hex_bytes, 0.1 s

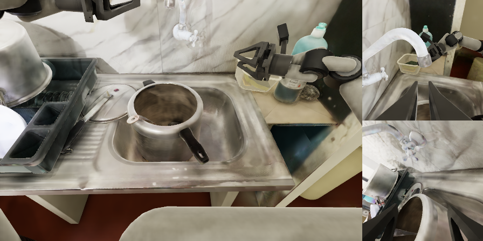R 177 259 504, -82 14 55, 44 76 47, 59. L -95 91 424, 96 14 25, 25 0 -97, 13. Base. Camera 419, 0 72 69, 100 0 0

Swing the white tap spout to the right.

80080080080080080055680E7F58A781580C7FFDCF800800803
